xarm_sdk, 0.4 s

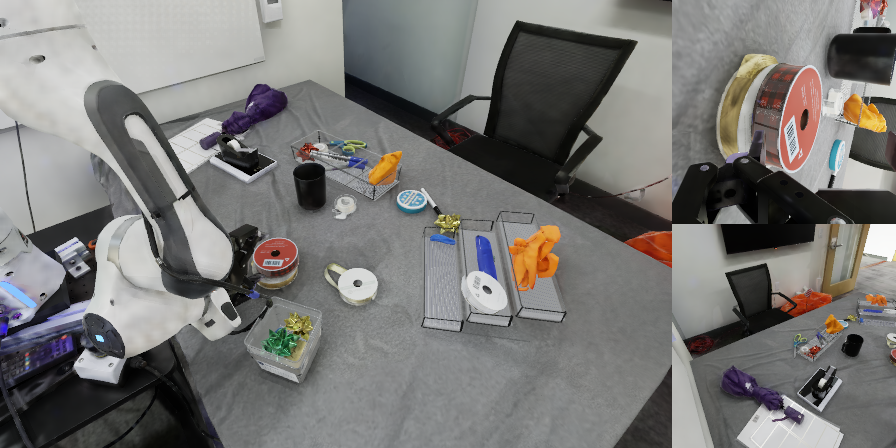R 411 -214 80, 77 44 -46, 40 23 89, 88. Camera 255 -730 624, 41 62 -67, 81 -58 -4
arm.set_servo_cartesian([411.4, -214.0, 80.0, 117.6, -0.1, 119.9])
arm.set_gripper_position(850)

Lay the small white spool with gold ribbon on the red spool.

arm.set_servo_cartesian([398.6, -225.0, 92.7, 120.2, -0.1, 120.2])
